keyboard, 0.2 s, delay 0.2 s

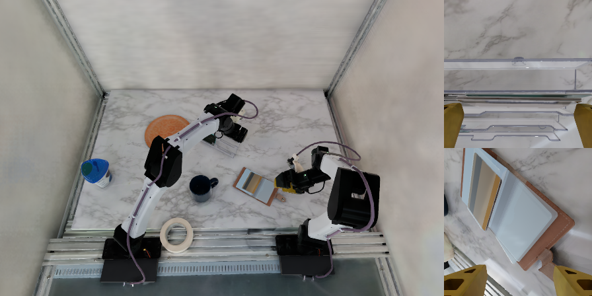R 248 915 375, -66 75 1, 75 66 0, 50. L 59 879 609, 22 90 37, 85 0 -52, 85. Camera 970, 2 86 51, 100 -2 0

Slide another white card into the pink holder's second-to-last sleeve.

R> x1 L> f1 j1 z8
